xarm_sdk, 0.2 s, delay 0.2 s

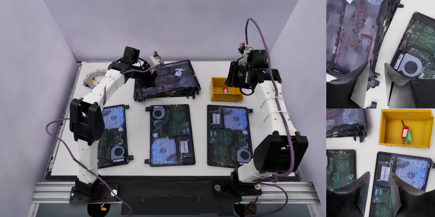R 390 -305 244, 69 13 -71, -3 -98 -20, 36. L 478 38 166, 34 -67 -66, -91 -40 -6, 28. Camera -165 -11 950, 53 0 -85, -4 -100 -3
right.set_servo_cartesian([389.6, -305.3, 244.0, -164.6, -42.2, -12.0])
right.set_gripper_position(322)
left.set_servo_cartesian([478.2, 37.9, 166.4, -174.9, -48.7, -70.2])
left.set_gripper_position(255)

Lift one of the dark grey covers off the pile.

right.set_servo_cartesian([282.3, -244.6, 286.4, -166.7, -59.2, 10.9])
right.set_gripper_position(324)
left.set_servo_cartesian([500.9, -7.6, 96.6, -171.6, -46.6, -86.2])
left.set_gripper_position(251)
